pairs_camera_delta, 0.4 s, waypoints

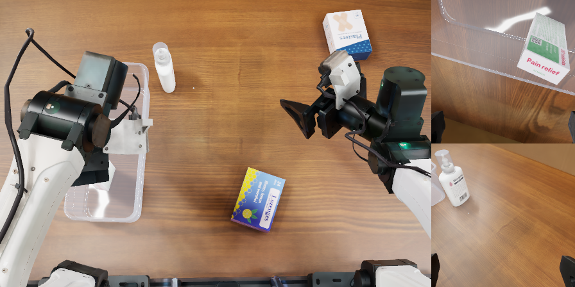R 162 -100 806, -63 -47 62, 73 -63 27, 96. L -224 -5 747, -33 5 94, 7 100 -3, 94. Camera 904, 1 -31 -95

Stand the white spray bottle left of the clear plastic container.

R: position x=-47 y=-30 z=+12 rotation rx=+3.1 ry=-9.4 rz=-16.8 | L: position x=+4 y=+2 z=-4 rotation rx=+7.2 ry=+8.4 rz=-13.6 grip=+1
